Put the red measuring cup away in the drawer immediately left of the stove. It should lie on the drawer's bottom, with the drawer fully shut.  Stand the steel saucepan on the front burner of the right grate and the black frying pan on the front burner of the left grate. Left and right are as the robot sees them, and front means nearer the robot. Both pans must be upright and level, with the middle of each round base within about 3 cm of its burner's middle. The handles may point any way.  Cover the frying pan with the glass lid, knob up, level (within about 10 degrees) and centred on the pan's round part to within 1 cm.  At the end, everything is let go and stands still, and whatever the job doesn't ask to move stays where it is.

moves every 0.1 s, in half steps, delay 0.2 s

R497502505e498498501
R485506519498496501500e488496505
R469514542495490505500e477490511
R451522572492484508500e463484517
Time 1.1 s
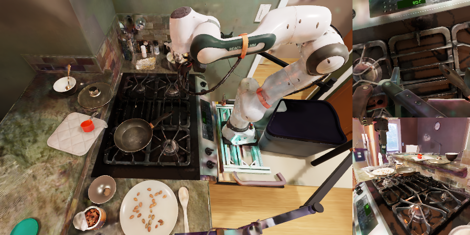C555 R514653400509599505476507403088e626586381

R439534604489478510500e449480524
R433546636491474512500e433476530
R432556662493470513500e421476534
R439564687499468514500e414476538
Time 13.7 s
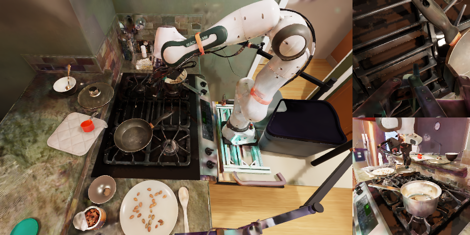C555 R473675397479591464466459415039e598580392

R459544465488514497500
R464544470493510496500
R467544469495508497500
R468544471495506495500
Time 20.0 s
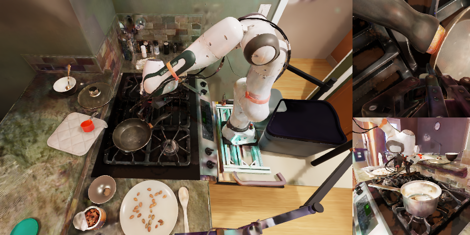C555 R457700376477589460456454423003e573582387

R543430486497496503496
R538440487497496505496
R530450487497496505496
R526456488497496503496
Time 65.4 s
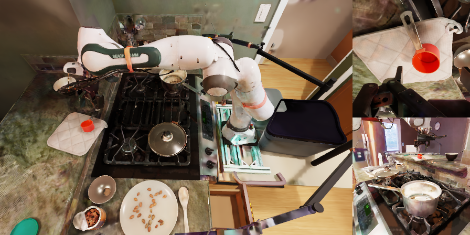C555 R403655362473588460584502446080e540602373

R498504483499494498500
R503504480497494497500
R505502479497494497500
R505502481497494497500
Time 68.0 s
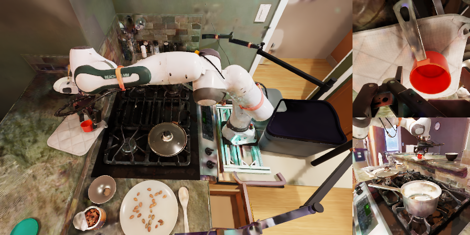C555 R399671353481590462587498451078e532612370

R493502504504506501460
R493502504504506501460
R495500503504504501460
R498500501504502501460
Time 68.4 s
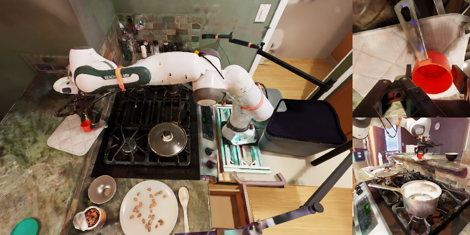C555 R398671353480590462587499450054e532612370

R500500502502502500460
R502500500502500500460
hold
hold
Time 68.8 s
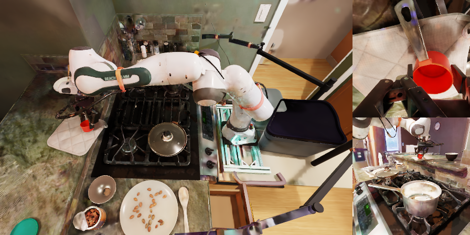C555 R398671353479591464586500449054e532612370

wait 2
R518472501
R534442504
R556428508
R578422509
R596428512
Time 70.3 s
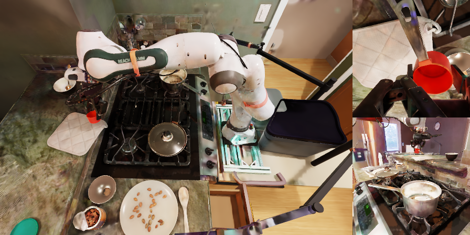C555 R411657355479591464586500449054e546598372

R512490503
R508492502
R503496503
hold
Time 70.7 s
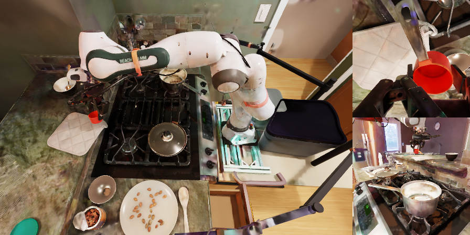C555 R413656355479591464586499448054e547597372

R496504499
R494504499
R494502499
R494502500
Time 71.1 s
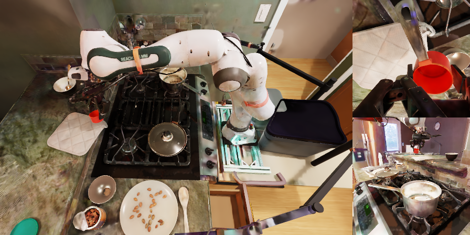C555 R414656355479591463586499448054e548596372

R494502500
R494502500
R494502500
R496502501
R496502501
R496502501
R496500501
R496500501
R496498501
R496498501
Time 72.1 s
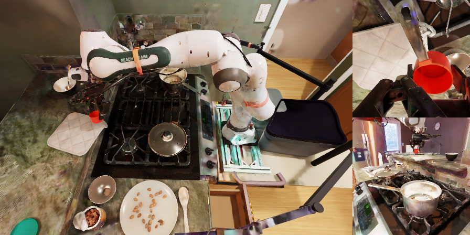C555 R413656355479591464586499448054e548596372

hold
hold
hold
hold
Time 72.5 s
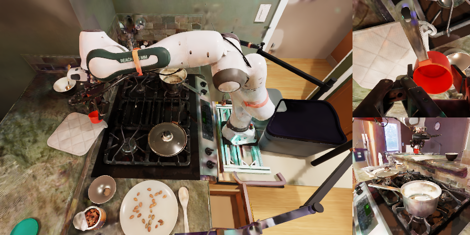C555 R413656355478591464586500449054e547596372

hold
hold
R502500499
R503500497
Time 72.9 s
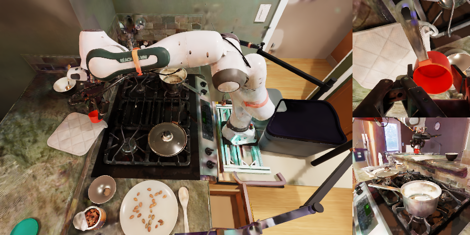C555 R412656356478591464586500448054e548596372

R529506485502498499490
R557512471506500500490
R578518460508500500490
R600518449508502500490
R612516448506504501490
R619514452504504501490
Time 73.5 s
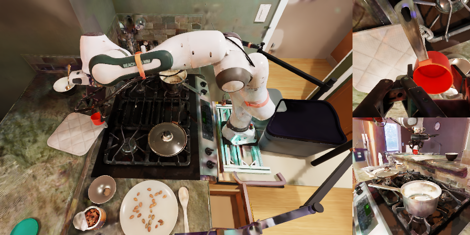C555 R417659352479593470587503450054e552594372

R625516453502504500490
R627520456502504500490
R625522453502504500490
R624522451502504500490
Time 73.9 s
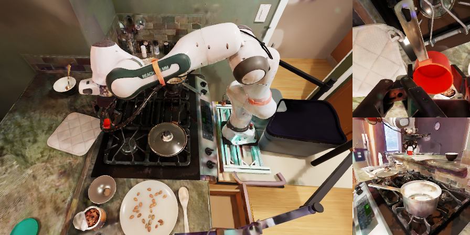C555 R429661346478594476586507450054e563587374

R624522451502504500490
R621520452502504500490
R619520452501504502490
R619522454503504503490
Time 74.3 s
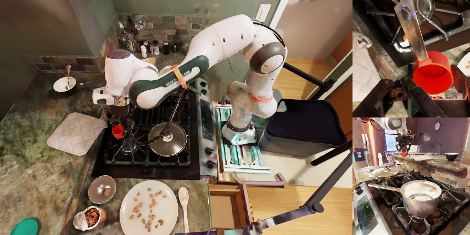C555 R443664339478596481586509450054e572583380

R617522453503504503490
R617524453503504503490
R617524453501504502490
R614524456501502502490
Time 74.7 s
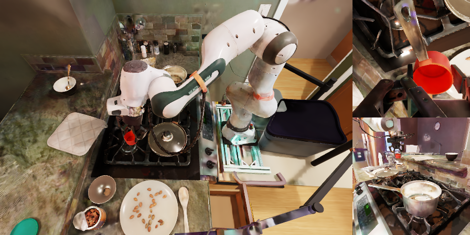C555 R456667332478597486585512449054e580581385

R614524458503502503490
R612524458503502503490
R610524457503504503490
R610526457503504503490
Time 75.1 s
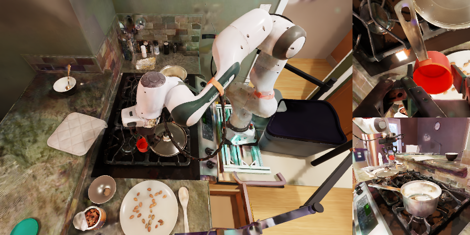C555 R470670326478597491585515450054e586580389

R609528459503504503490
R609528461503502503490
R608528463499500504490
R608528463495496505490
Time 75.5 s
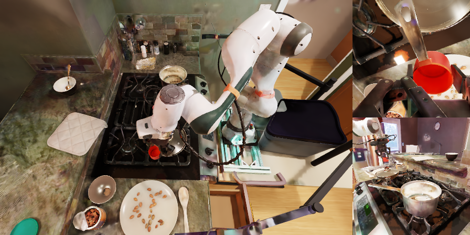C555 R482674319477597496585518450054e590580391

R608528465492494506490
R608528465490494506490
R608530465490494508490
R608530465490494508490
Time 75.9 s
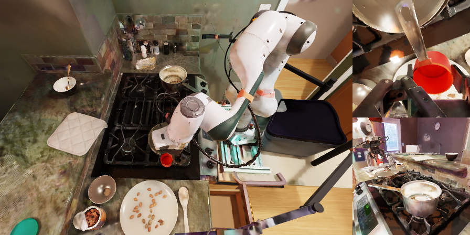C555 R495678312475597495586519453054e594580394

R608530465490492508490
R607530467490492506490
R605530469490492506490
R605530469490494506490
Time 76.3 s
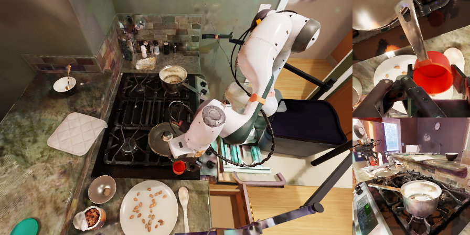C555 R508682305473596491588521457054e598580397

R603532468490494506490
R603532468490494506490
R603532468488492505490
R600532470488492505490
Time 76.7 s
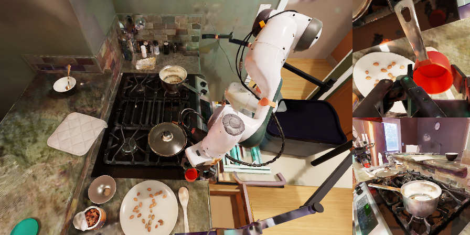C555 R521687299471595488589522460054e600581398

R600532472490492506490
R600530472490494506490
R600530472490494506490
R598532471490494506490
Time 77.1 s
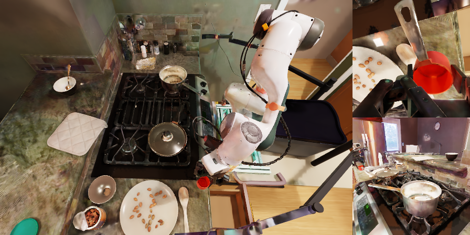C555 R534692292470594484590523464054e602581398

R594536470491494504490
R590542469491492504490
R585552466491492504490
R581560465491492504490
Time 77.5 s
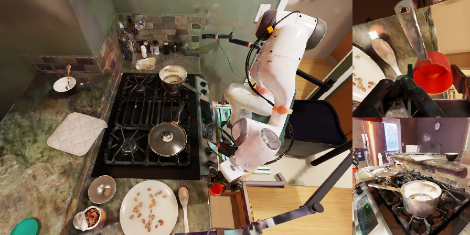C555 R546695286467592479591525468054e603581395

R571572464493492502490
R560578466496494501490
R547586469499496496490
R540590465502498492490
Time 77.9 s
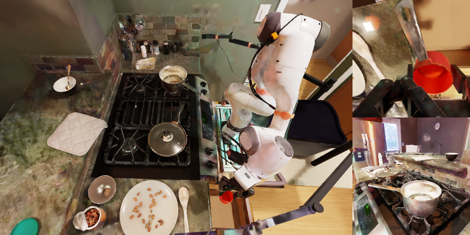C555 R557704280465590475592528472054e602580388

R528594462504500491490
R523598458504500491490
R515602458505500489490
R510606459505500487490
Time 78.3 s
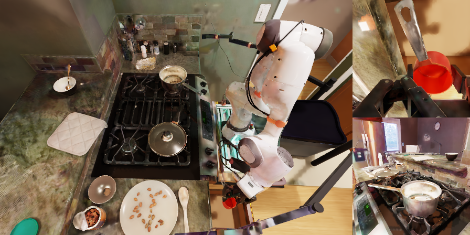C555 R561716276466591477593528475054e595581375

R507608463507500487490
R504608466507500489490
R501610469508500492490
R499608471508500494490
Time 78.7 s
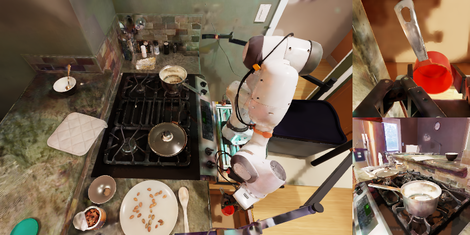C555 R562730271471593479594525478054e581586360

R499608473508500494490
R501608473508500494490
R504600476507500496490
R505578481507500498490
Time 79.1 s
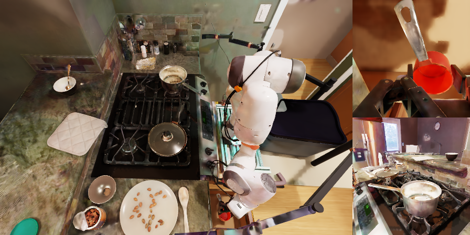C555 R560744267474595482595522480054e569594348

R506566485
R507556487504500499490
R506548491
R505542495
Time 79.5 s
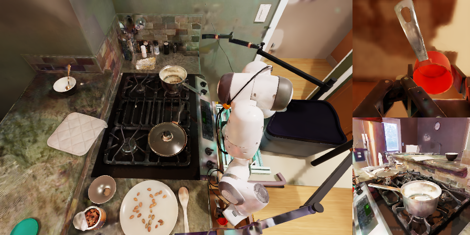C555 R559755263477596485596520481054e563602340

R504536499503500503490
R505526503
R507522504
R507520504503500503490
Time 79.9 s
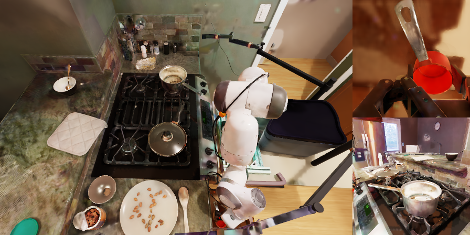C555 R559760261478596486596519482054e560606337

R507522506
R507524506
R506520508
R506514510
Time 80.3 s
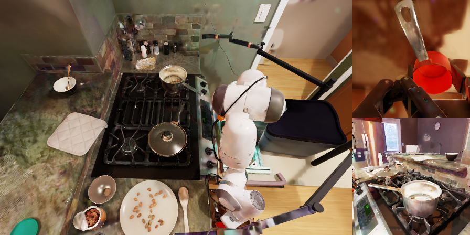C555 R559762260478597486596519482054e559608335

R508508510
R507506512
R509506515
R509506515
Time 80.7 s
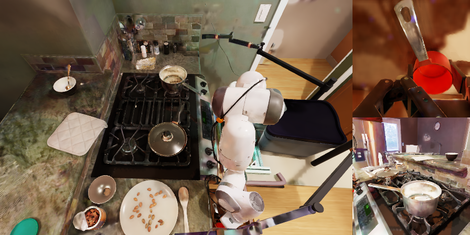C555 R559763260478596486596520483054e559609334

R508506517
R506506516
R506506516
R506506516
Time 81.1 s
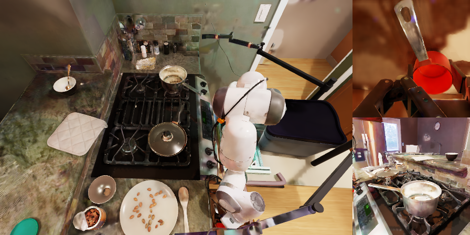C555 R559763260477596486596520482054e560609334

R506506516
R505502512504500501514
R502500509504500501514
R501496504504500501514
R500492500504500499507
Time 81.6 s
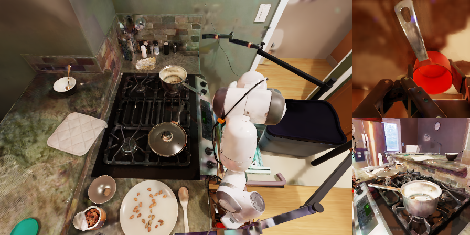C555 R559763260477596486596521482060e560609334

R507456506500498502500
R515422516495496503500
R526378529490494506500
R534342546486494507500
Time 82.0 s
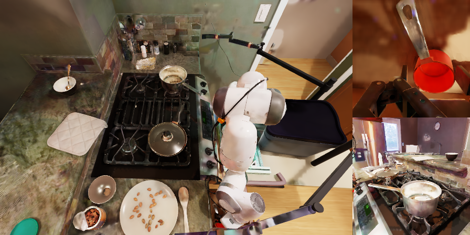C555 R558761259476596486596521482068e562607336

R529368549490496506500
R526360560490496508500
R529356567488494507500
R546364573486492507491
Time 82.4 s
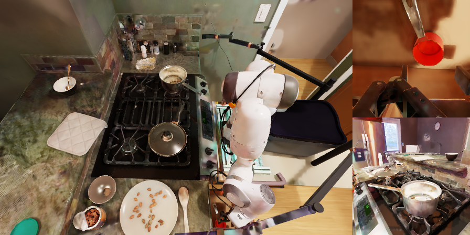C555 R562744259473594479596523483068e570596345

R557372578485490509491
R572410582487490509485
R581442580489490510492
R586476575492492508483
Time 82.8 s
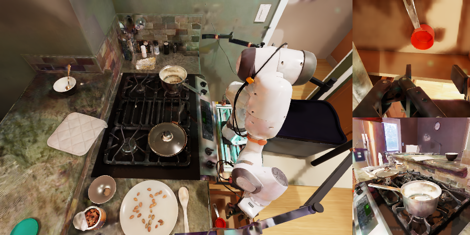C555 R570728265472591470596525486056e581586357

R591494566492492508490
R588504559492492506492
R585508554492492506490
R582508552492494508489
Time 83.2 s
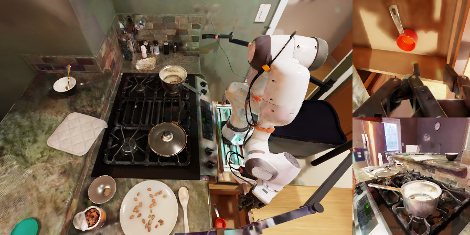C555 R584727273471589466596527490039e590583365

R580508549491494510491
R578514542489492510491
R577520538489492512491
R566538523494494507485
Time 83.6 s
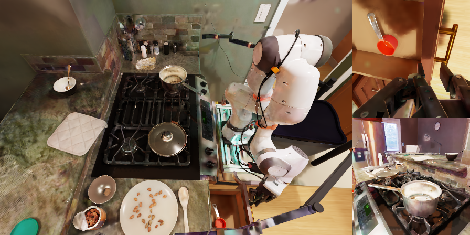C555 R597730278471588461596529494028e593583364

R560558509501498502493
R544578488509502498491
R534592471512504495500
R529600458514504493491
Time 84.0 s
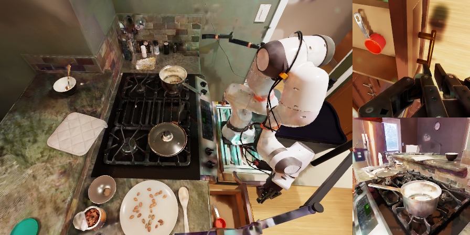C555 R606735280468585458594533495013e593585359

R526608453515504491494
R522608454517504492500
R519608455517504492500
R516606454516502494500
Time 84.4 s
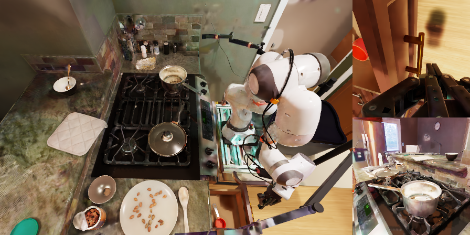C555 R608747274469588463595531494004e586593343

R500584467516500496496
R487562478513498499500
R473536493512498501500
R465514501510498502500
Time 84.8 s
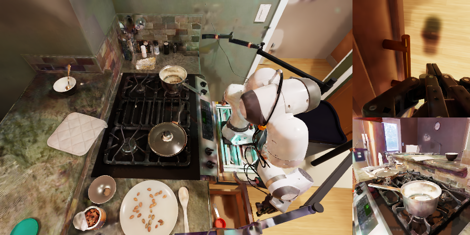C555 R608759268471591470596529493000e580603331

R461500509510498502500
R457494514510498502500
R450492518510500502500
R439492520511502505500
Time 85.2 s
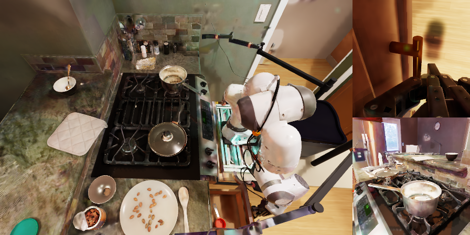C555 R603762267469591472595531494000e577606329

R414490522512504509500
R394488521514504512500
R381486522513504516500
R375482520512506517500
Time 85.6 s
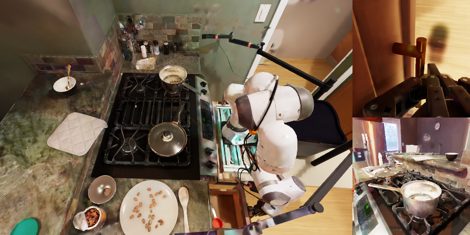C555 R596763267467591476594533495000e576606329

R373480522512506517500
R375478520512506519500
R377476521512504519500
R379476521514504520500
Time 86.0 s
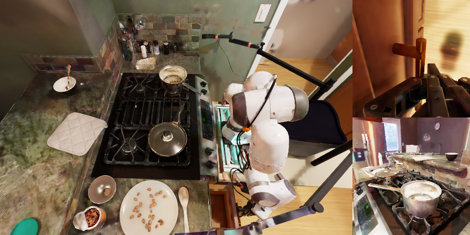C555 R581763268460590481592540495000e573606330

R381476522514506520500
R379474521514506520500
R385474521512506519500
R394476519510504517500
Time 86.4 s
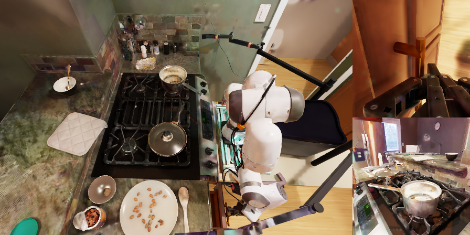C555 R566763269452587486588548495000e570606331

R409476518511504515500
R424478516509504513500
R436480515508502510500
R445482513508502508500
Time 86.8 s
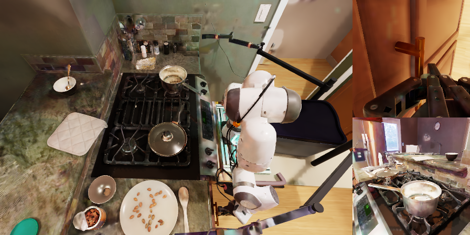C555 R553762270446584489584554495000e569606332

R460482513507502506500
R462484513507502506500
R464484512507502506500
R462484511507502506500
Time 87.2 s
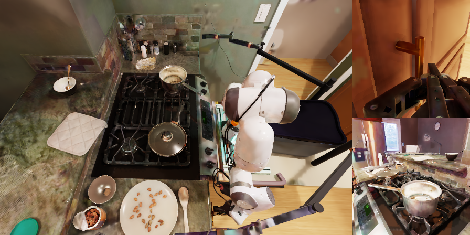C555 R549762270444582491583556495000e568607332

R460486513507502506500
R458486512507502506500
R462486511507502506500
R468486513505502503500
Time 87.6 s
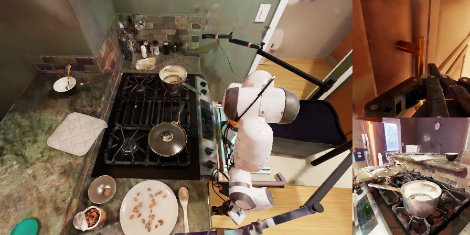C555 R546761271443582492582557496000e568607332

R472486512505502503500
R472486512505502503500
R472486512505502503500
R472486512505502503500
R472486512505504503500
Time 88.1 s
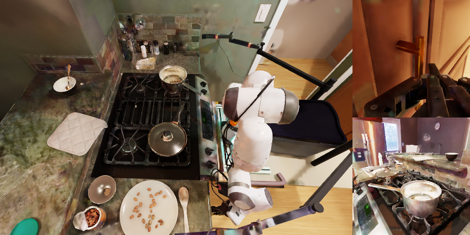C555 R546761271442581492582557496000e567607332

R472486512503504503500
R472486512503504503500
R473486510
R473486510
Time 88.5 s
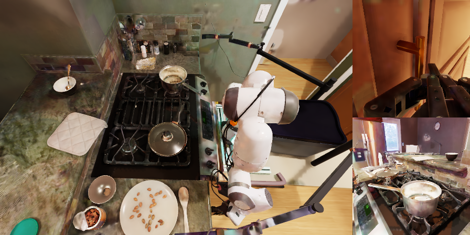C555 R546761271443581492582557496000e567607332

R500478510503504505514
R526468511503504505505
R551450511499500506532
R569432511496496509524
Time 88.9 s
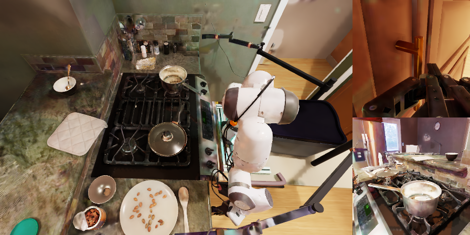C555 R547762271443582493582557496011e568606332

R588418518488490507540
R595406524481486510540
R571424530485490509540
R542444531490492506540
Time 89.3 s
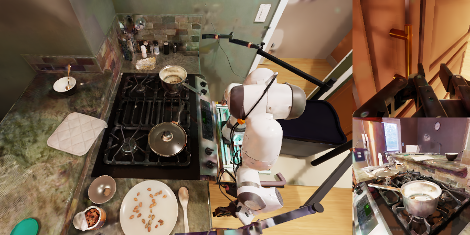C555 R557754269441579488580560496037e573602334

R518466527495496503540
R509482523498498501532
R510490519498500500523
R510494519498500500513
